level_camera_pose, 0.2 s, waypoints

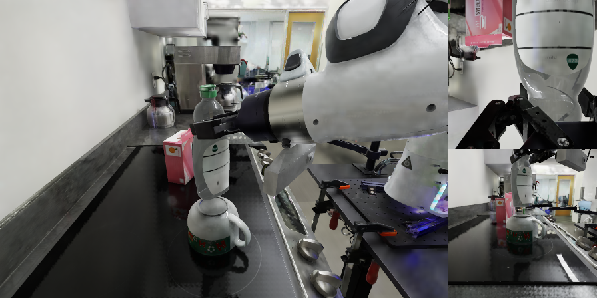R -32 131 411, -69 31 65, -68 1 -73, 60. Camera 403, 0 40 91, 100 0 0
R492533353431531565432501427060

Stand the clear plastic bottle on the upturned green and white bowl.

R491534350429527565432500426021
